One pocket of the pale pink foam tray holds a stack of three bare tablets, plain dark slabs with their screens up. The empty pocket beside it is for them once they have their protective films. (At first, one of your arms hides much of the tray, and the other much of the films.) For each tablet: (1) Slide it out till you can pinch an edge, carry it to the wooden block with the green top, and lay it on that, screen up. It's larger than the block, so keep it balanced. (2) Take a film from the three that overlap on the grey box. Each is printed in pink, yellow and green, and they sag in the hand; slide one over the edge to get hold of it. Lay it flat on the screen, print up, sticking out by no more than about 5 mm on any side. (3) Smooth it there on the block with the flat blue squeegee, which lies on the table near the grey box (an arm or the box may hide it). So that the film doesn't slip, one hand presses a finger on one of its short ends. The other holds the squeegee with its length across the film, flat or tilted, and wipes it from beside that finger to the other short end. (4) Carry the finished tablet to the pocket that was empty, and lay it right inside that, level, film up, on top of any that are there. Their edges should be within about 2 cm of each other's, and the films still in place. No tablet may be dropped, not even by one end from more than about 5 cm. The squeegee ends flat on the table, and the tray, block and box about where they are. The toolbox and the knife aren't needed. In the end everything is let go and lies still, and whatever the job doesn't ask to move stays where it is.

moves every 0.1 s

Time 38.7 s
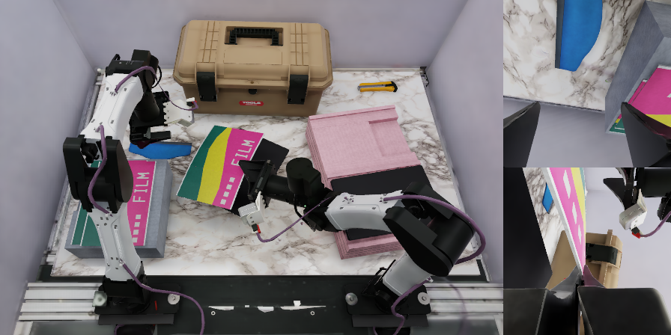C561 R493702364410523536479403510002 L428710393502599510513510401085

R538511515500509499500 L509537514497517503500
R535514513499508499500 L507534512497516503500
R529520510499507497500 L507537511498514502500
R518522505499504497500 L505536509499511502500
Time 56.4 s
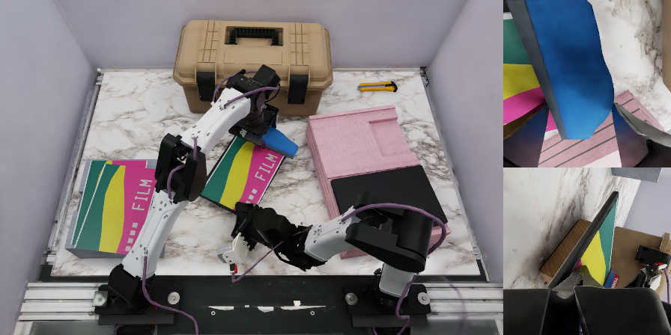C561 R490728347426546549462411526000 L511725403507597523544476586066

R502504500 L501514518504489499490
R501504499 L502514519504489499490
R501504499 L503514519504489499490
R501504499 L503515518504490499490
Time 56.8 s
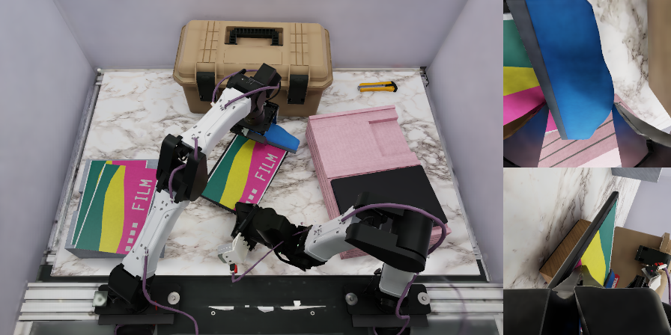C561 R490728347426546549462411526000 L512725406507596527538472588066

R502504500 L501515514503491499490
R502504499 L501515513503492500490
R501504499 L500516510502494500490
R501504499 L500518507500495501490
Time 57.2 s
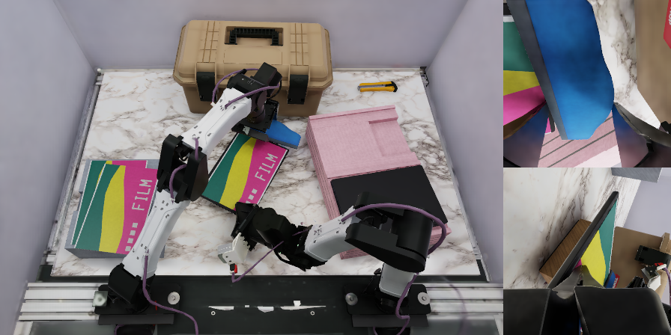C561 R490728347426546549462411526000 L512725408506595531534469589066

R501504500 L500518505499496501490
R502504500 L500518505499496501490
R502504499 L500500500500500500490
R501504499
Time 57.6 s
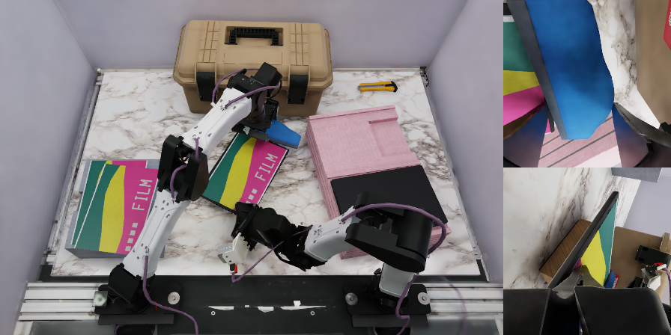C561 R490728347426546549462411526000 L512725408506595530534469589066

R501504499
R501504499
R502504500
R502504500
R501504499
R501504499
R502504500
R502504500
R502504499
R501504499
R501504499 L500496501501499500490
R502504500 L500492501503499499490
R502504500 L499480502507498498490
R501504499 L499469502510497497490
R502504499 L492462492510497497490
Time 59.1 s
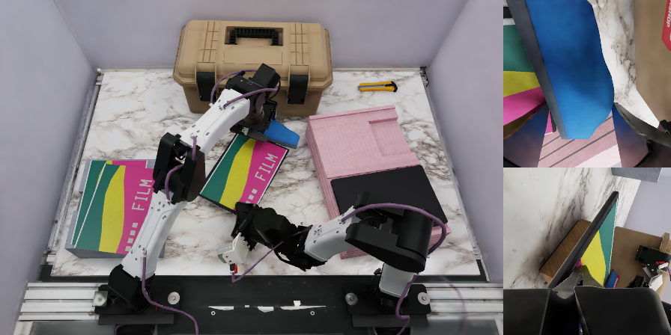C561 R490728347426546549462411526000 L511724408506594533533467588066

R501504499 L488456483510497497490
R502504500 L476455476508508501490
R502504500 L469455476507518506490
R502488499 L459460479504534513490
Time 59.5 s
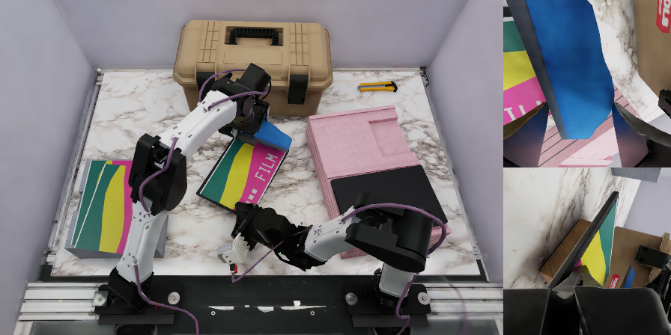C561 R490728347426546549462411526000 L503713400506592538541463584066

R502472499 L447469478501546521490
R504461506498503500514 L436475474497555525490
R502450514498505503506 L431478466494560528490
R503442534496512510509 L433478462491564527490
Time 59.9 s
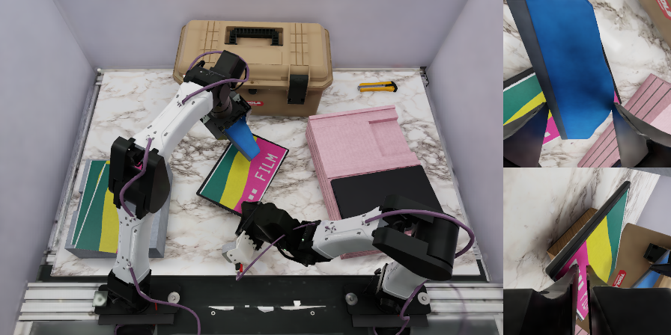C561 R495725347432557547454418533008 L486706396502593537579476556066

R507440548494517514500 L436477461490566526490
R516442559491522518510 L438481466489567524490
R522444562490524519507 L440484471489568522490
R528443560490526521512 L442488479489568519490
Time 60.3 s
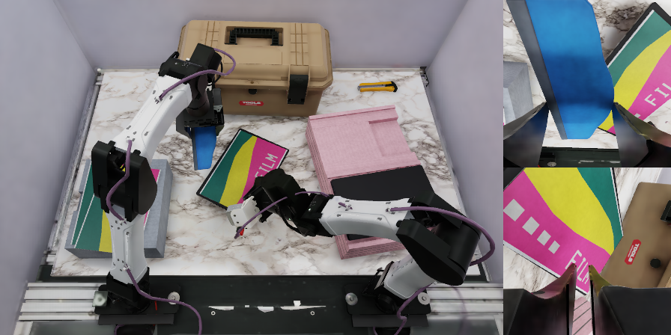C561 R505718362442561554468422554016 L467701389499596529600500503066

R531441558490526522508 L444491485488569517490
R535438553491526523513 L448498493488569515490
R538437550492526523508 L451503499488570514490
R542436545494526523513 L455510507488570512490
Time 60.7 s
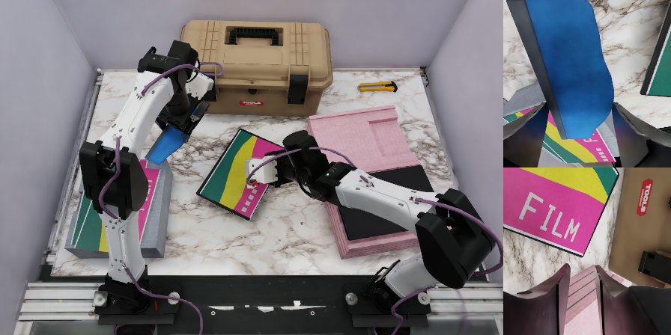C561 R520711375451565558491430571029 L452701388498597522587513453066

R545436540495526523508 L458517513487571510490
R548435535496527523513 L462525517486570509490
R551434531497527523508 L466533519485568507490
R552433525498527524513 L474538517487560504490
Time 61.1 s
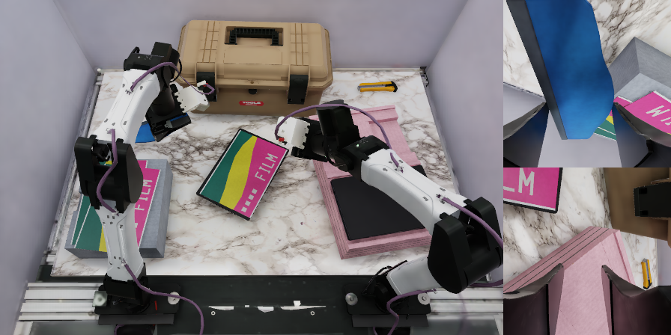C561 R542701385462568562527444578044 L437706394496599514536515408066

R553434520499527523508 L482540515489553502490
R554434512500528523513 L491544510491540500490
R553434508501528523508 L498549508493530498490
R552434501502528523513 L503554506495519497490
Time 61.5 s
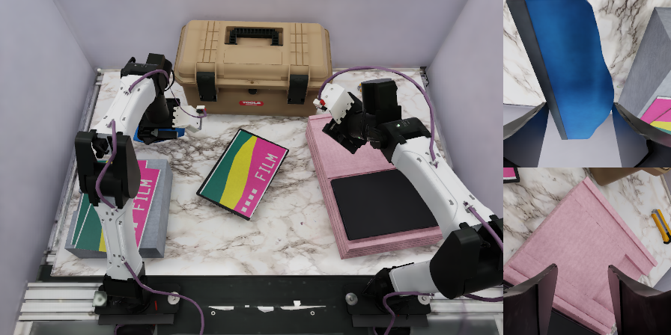C561 R560692385469570564555458572057 L432715397496600509502509400066

R552435497502528522508 L504556504497511496490
R549435491503528522513 L505551504498506496490
R547436487504527521509 L505547505499503496490
R542439482505527520513 L505539505499501496490
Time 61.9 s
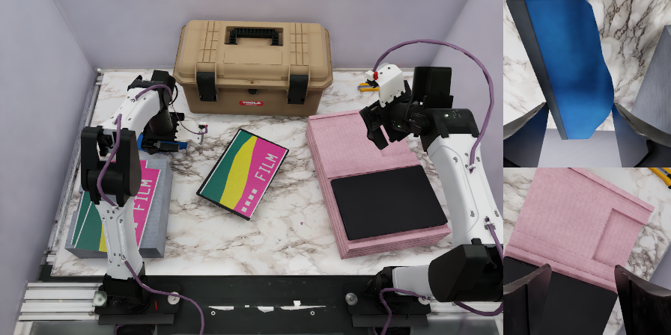C561 R580679378479572566585480549073 L431730397497600508493507401066

R538441480506526519508 L505535503499501496490
R529446481507523517509 L505529500498501496490
R523449483508520515505 L504526499497501496490
R516455489510515511506 L504523498497500496490
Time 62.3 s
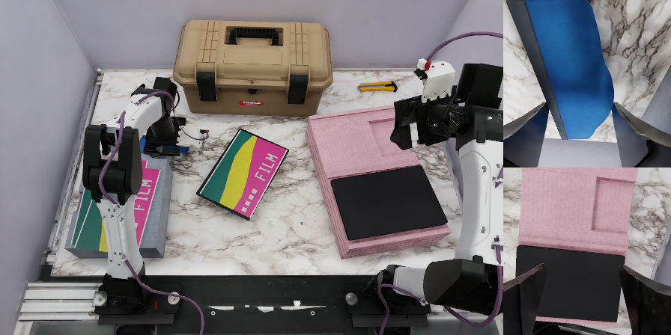C561 R591671368484573567597497525083 L432735398497599510492509401066

R512459494511512508500 L504521496496500496490
R507464502512508504500 L504519494496500497490
R505466508513504501500 L504516494495500497490
R504468513515502498500 L504514494495500497490
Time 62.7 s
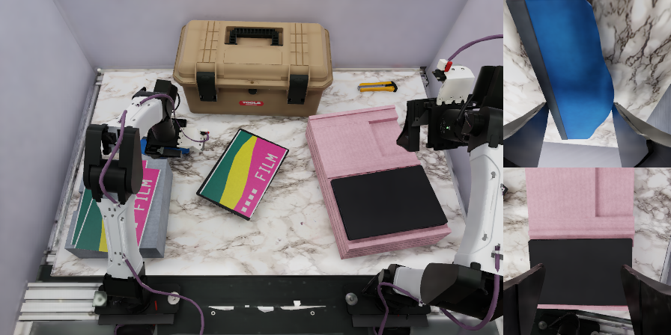C561 R592669363485574565599506516085 L432738399498599510492510401066

R504469516516500497500 L504513494495500497490
R505469518516500496500 L504512494495500497490
R505469518516500495500 L504512494495500497490
R505469519516500495500 L504511494495500497490
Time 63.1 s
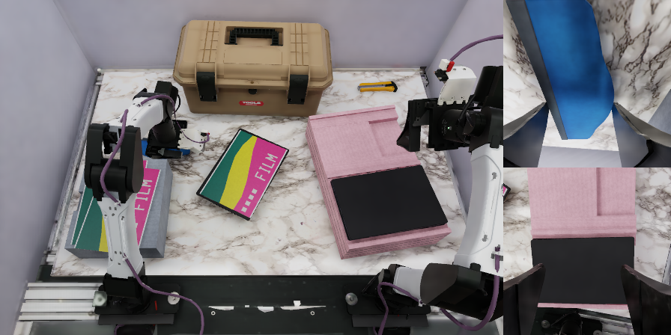C561 R592668363484574566599507515085 L432739398498600509492509401066

R505471518516500495500 L503506495496500497490
R505476518514500495500 L503503496497500498490
R505482517512500496500 L503502496
R505487515509500497500 L503502496
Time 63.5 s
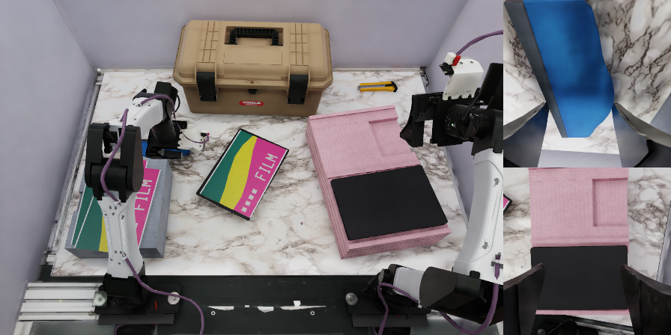C561 R593663364486568572599503516085 L432740398499600508493508401066

R504492513506500498500 L503502496
R503495509504500498500 L502502496
R502498506 L502501496
R501500503 L502501496
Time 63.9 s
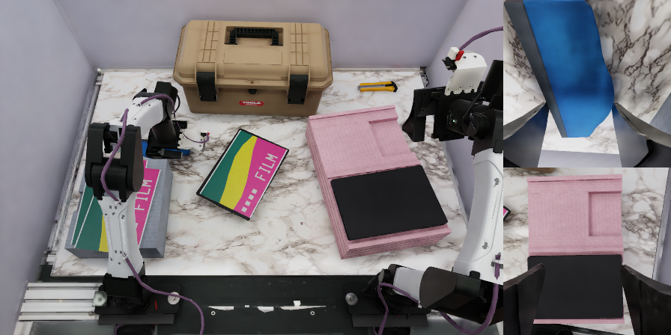C561 R593660367487564576599501516085 L432740398499600508493508401066

R501502501 L502502496
R501503500 L502502496
R501504499 L502501497
R501504499 L502501497
R501503499 L501501497
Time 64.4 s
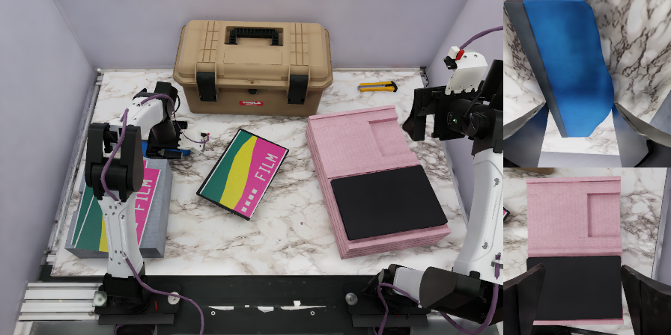C561 R594660367488564576599500515085 L432740398501600507492507401066

R500503499 L500501497
R500503499
R500503499 L498500502
R500502499 L498500502
R500502499 L498500502
R499502499 L499500503
R499502499 L498501503
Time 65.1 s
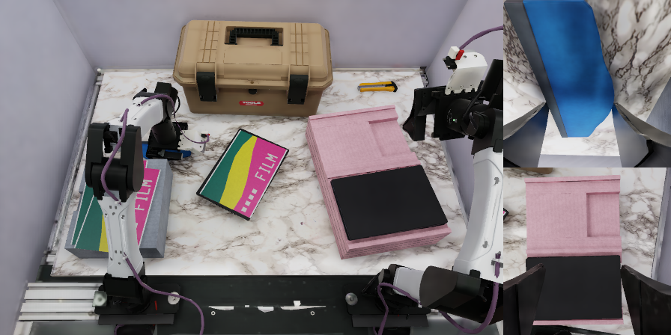C561 R594660368488564576599500515085 L433740397501600505492505400066

R499502499 L498500503502499501515
R500502499 L498500503502499501515
R500502499 L498500503502500501514
R500502499 L498501502
